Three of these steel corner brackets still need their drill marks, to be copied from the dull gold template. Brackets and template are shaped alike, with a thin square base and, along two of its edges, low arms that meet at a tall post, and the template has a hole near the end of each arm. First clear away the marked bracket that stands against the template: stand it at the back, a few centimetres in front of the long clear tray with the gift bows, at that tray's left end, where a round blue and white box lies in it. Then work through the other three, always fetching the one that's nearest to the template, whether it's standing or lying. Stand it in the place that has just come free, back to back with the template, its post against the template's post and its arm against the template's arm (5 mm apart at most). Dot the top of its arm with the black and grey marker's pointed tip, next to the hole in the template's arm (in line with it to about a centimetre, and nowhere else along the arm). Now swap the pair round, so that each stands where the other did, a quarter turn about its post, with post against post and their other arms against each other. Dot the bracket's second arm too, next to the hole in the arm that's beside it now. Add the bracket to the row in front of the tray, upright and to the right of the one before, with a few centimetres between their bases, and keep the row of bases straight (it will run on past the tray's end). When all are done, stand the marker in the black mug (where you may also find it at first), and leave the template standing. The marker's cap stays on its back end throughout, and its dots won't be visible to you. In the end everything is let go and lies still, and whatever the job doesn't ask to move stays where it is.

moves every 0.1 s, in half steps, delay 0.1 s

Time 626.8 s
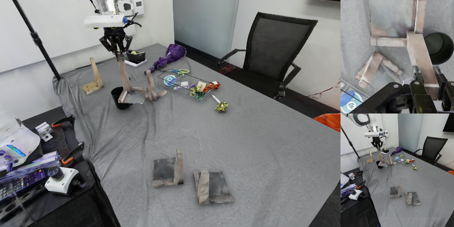C543 R435582430498600496400498495019e350471363

R390438589509392499490
R407458607510392501490
R422472621510390501490
R446496638508392502490
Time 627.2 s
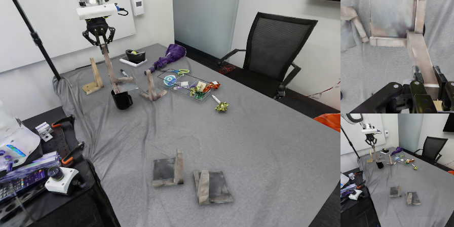C543 R418579441499600496417497445019e343471361

R465512655509394504490
R478528665511394503490
R486540672511392503490
R480546669511392503490
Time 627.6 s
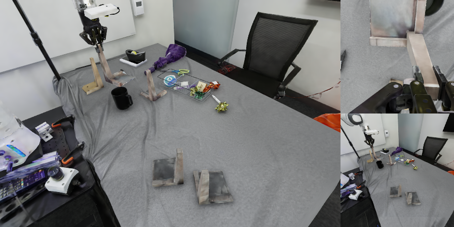C543 R408585457499600497456497410019e348472367

R470548663509392504490
R458546656509390504490
R451544651511390503490
R444546646511390503490
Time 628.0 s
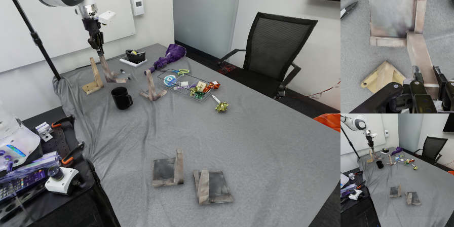C543 R399596473499600497508497400019e358476377

R439548642513392502490
R439550626511402503490
R441552613512414505490
R456542583511442503490
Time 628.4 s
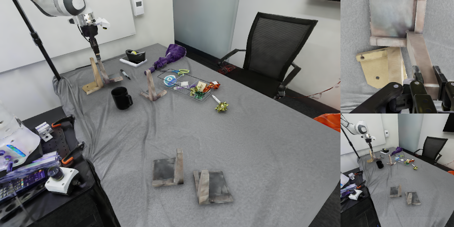C543 R387607484499600497555498416019e364480385

R472530560511464503490
R486514543509482504490
R490502531508490502490
R490496527508492502490
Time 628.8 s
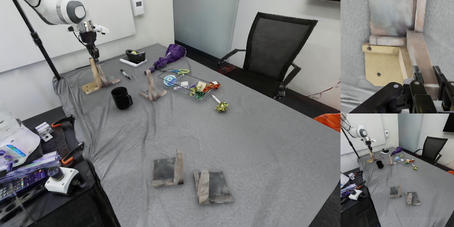C543 R383613487498600498565500424019e367483389

R488498523508494502490
R491496524507494500490
R494494522505494501490
R497494523505494501490
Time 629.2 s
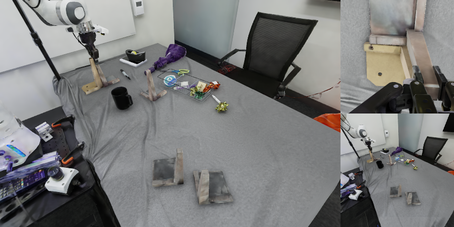C543 R382614487498600499566500424019e367483389

R497494523505494501490
R497494523505494501490
R497494523505494501490
R497494523505496501490
R499492522
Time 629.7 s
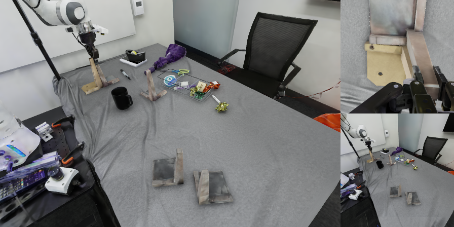C543 R382614488498600500567501426019e367483389

R501492518
R504492514
R507492512
R508492509
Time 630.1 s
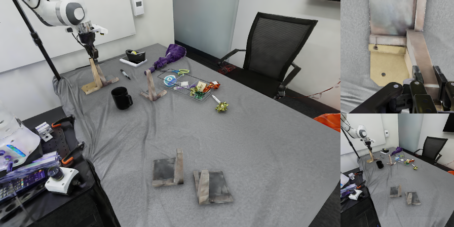C543 R381614489498600501568502426019e368484390

R507492508
R505496504
hold
hold
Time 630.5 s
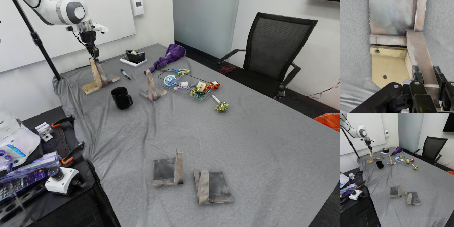C543 R382613490498600502567503426019e368484390

R498500497
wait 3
R499500494498502501490
R497502490497504502490
R496504489498506504490
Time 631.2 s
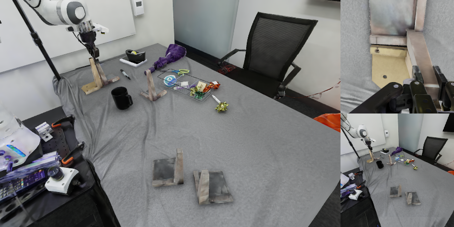C543 R382613490498600501567503426019e368484390

R492504486496508505490
R492504491498506504490
R492504491498506504490
R493502495
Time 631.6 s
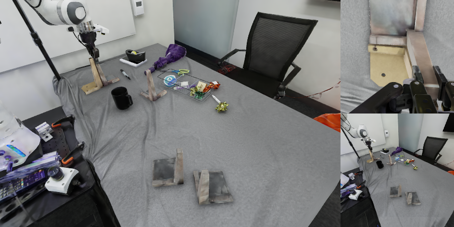C543 R382614489497600500566502425019e368484390

R493502495
R494500497
R494500497
R495500496
R496500498
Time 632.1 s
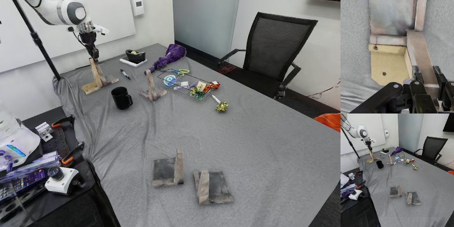C543 R381614488496600500566503425019e368484390

R498500497
R498502497
R498502497500502500540
R498502497500500500540
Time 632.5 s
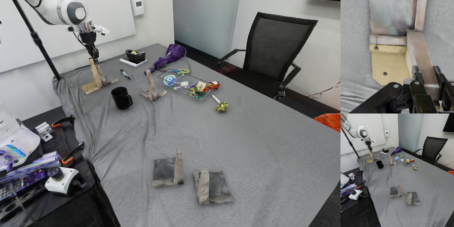C543 R381614489495600500565503424019e368484390

R498502497499500498540
R501502495499500498534
R501504495499500498525
R500506493499500498516
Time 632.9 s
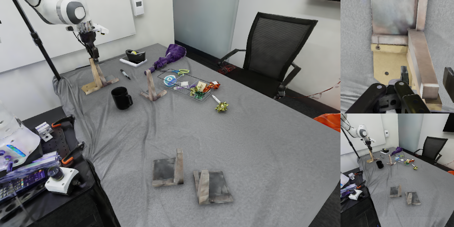C543 R381613489495600500565503424055e368484390

R500506493499498498507
R500506493
R501506495
R502504496
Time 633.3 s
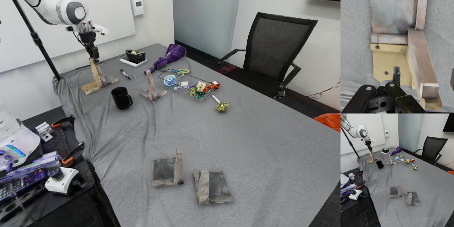C543 R380613488495600500565503424062e368484390

R503502498
R504500500
R504500500
hold
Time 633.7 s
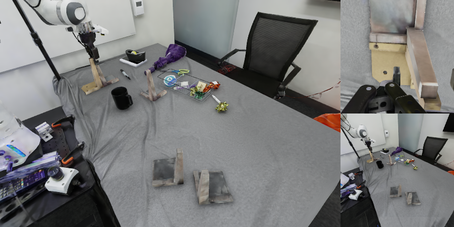C543 R381614488496600500565503424062e368484390

R505484501500502500500
R506468503500504500500
R520456511499524498500
R533450518496544498500
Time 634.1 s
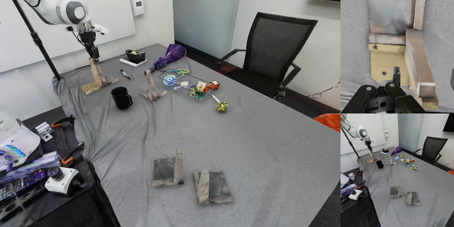C543 R382612488497600500564502423062e367483389

R554474533493572495500
R570502545492592493500
R573528562491604492500
R572550576491610492500
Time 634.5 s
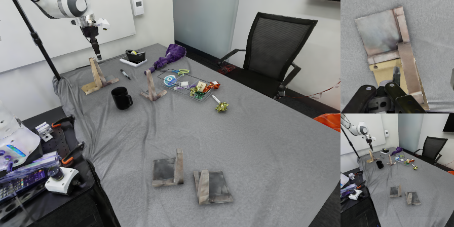C543 R392607491502600498528497404062e367484391

R563552593491614492500
R557546606491616489500
R554538610494616485500
R557532610494616482500
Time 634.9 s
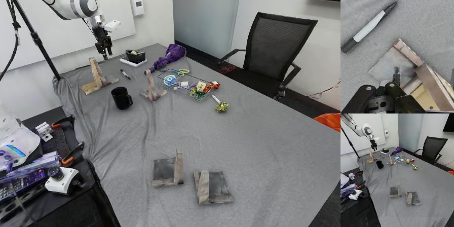C543 R401612501506600492470494405062e370493401

R556530601497610483500
R559532593497604483500
R548532574497580488500
R535530561497560490500
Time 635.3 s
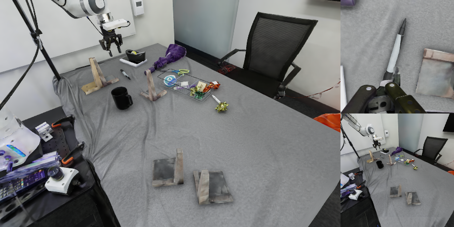C543 R409613512510599488426499432062e371502411

R518528543498536497500
R508522530497520499500
R503518521498510501500
R500516516498506501500
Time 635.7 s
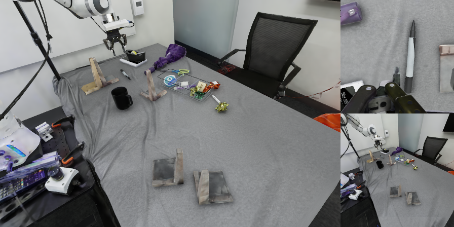C543 R411614515511598486418501443062e371508416

R498516513
R497518511
R496516509
R498512508
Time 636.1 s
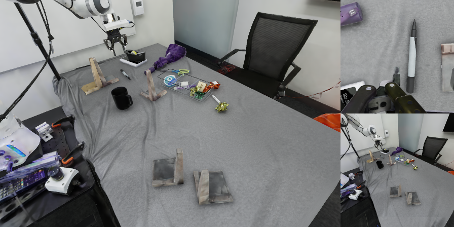C543 R411615516511598485417501444062e371510417

R499506505
hold
hold
R499496498
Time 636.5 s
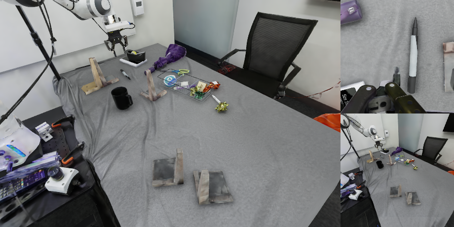C543 R411617517510598485417500445062e371512418

R498496497
R498498497
R498498497
R498498497
R498498497
R498498497
R500498496
R500498496
R500498496
R500498496
R500498496
R500498496
R498498497
R500514496
R500530496
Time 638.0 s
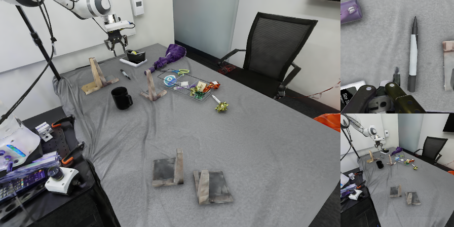C543 R411616517510598485417500445062e371512418

R499574498
R501612502
R502652508503498501500
R506680510
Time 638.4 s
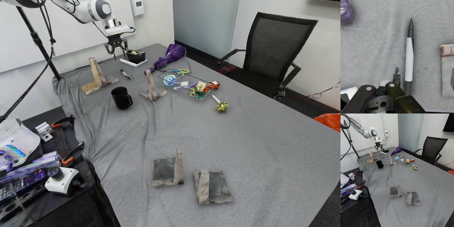C543 R410627515509598484417498444062e372515419

R509662516
R511636519504498495500
R512590525504498495500
R515558530506498494500
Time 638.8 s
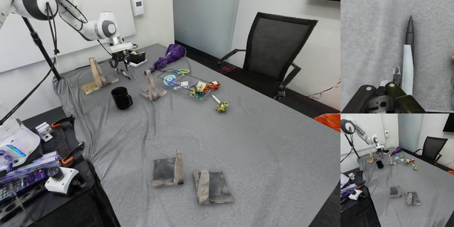C543 R409648512507598483417496444062e374524423

R515536533505500493500
R516528532505500493500
R514522529505500493500
R513520527505500493500
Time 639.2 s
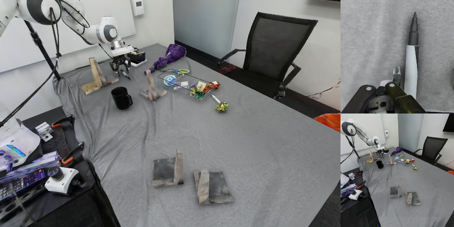C543 R409651513507598483418496444062e374527424

R514518524505500493500
R514518524505500493500
R514518524503500494500
R514518524503500494500
R510518522504500495500
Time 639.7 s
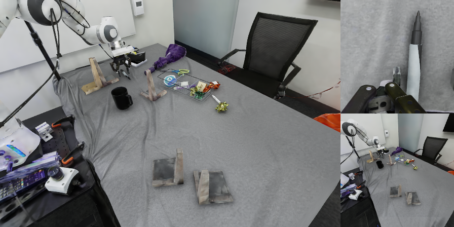C543 R410651515508598484418498443062e374528424

R506514515
R503508510
R502500503
R501496502
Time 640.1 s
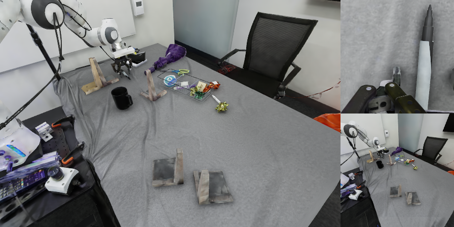C543 R411654517510598485418500443062e374531425

R499494498
R498496497
R497496495
R497498495
R497498495
R497498495
R497498495
R497498495
R497498495
R497498495
R497498495
R497498495
R497498495
R497496495
R498496497
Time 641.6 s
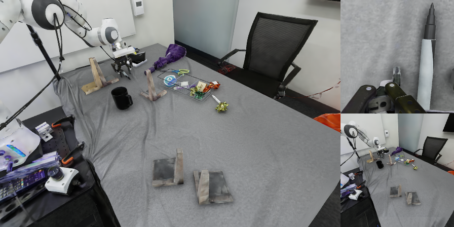C543 R411654517510598486418500443062e374531425

R500496496
R501496497
hold
hold
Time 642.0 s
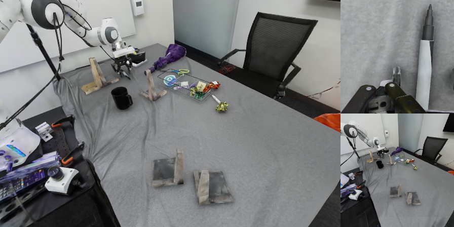C543 R411653517510598485418500443062e375531425

hold
hold
hold
R500500500500500500460
R500500500500500500460
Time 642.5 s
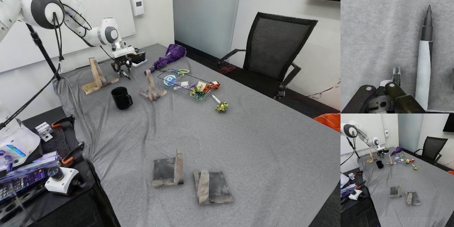C543 R411653516510598485418499443060e375531425

R500500500500500500460
R500500500500500500460
R500500500500500500460
R500500500500500500470
